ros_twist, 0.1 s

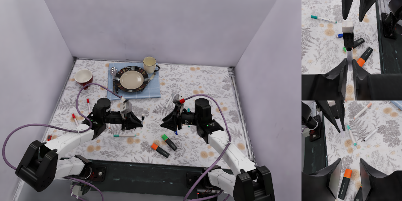R 223 -69 186, 15 96 -25, 92 -23 -32, 32. L 212 40 170, 9 -98 -16, -97 -12 19, 8. Camera -132 -20 943, 53 2 -85, 7 -100 1

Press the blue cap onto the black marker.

right_twist: {linear: {x: 0.026, y: -0.078, z: -0.090}, angular: {x: -0.85, y: 0.57, z: -0.54}}
right_gripper: {position: 0.032}
left_twist: {linear: {x: -0.045, y: 0.091, z: -0.057}, angular: {x: 0.99, y: 0.52, z: 0.46}}
left_gripper: {position: 0.000}
